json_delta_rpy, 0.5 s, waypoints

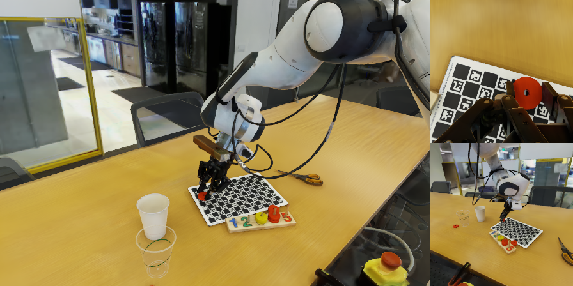R 633 -105 49, 13 45 -88, 99 -13 8, 37. Camera 105 450 593, 60 -68 -42, -74 -68 4

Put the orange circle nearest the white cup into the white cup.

{"arm": {"position": {"x": 7.2, "y": 169.1, "z": 125.2}, "rotation": {"roll": -23.3, "pitch": 6.8, "yaw": -1.0}, "grip": 0.00}}
